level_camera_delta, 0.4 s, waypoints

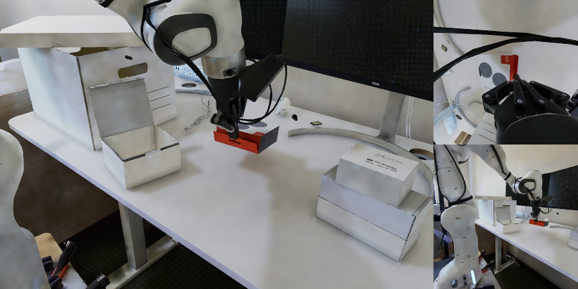R 39 358 719, 14 97 21, -52 25 -82, 1. Camera 472, 0 48 88, 100 0 0

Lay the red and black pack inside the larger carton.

R491441498499504503499
